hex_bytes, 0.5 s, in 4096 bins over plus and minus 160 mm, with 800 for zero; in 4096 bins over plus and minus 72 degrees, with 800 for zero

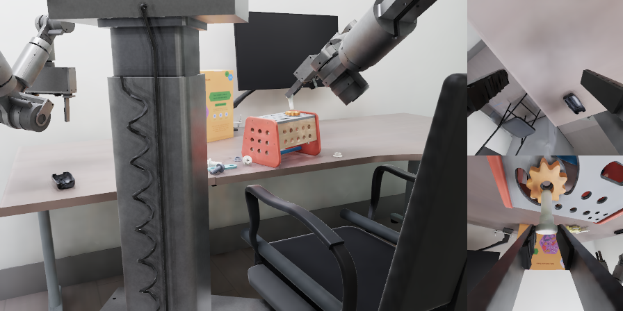R 206 139 1477, -58 73 35, -51 1 -86, 26. L -607 199 1342, -2 100 -2, 99 2 -13, 96. Camera 369, 0 24 97, 100 1 0

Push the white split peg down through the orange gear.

8568088477FD816802FFF800800800800800800005
